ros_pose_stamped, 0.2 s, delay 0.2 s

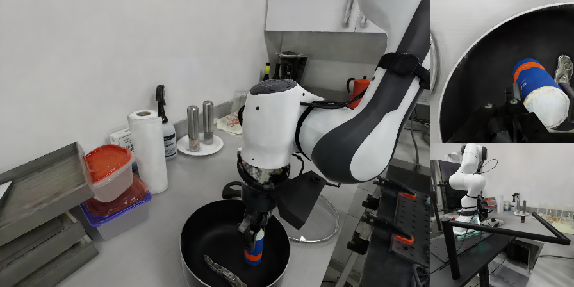R 390 343 102, -2 2 -100, -4 100 2, 41. Camera 246 656 523, 56 -68 -48, -77 -64 1
pose: {position: {x: 0.3902, y: 0.3427, z: 0.1020}, orientation: {x: 0.020, y: -1.000, z: -0.009, w: 0.011}}
gripper: {position: 0.0408}

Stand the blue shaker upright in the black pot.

pose: {position: {x: 0.3918, y: 0.3434, z: 0.0819}, orientation: {x: 0.016, y: -1.000, z: -0.002, w: 0.003}}
gripper: {position: 0.0013}
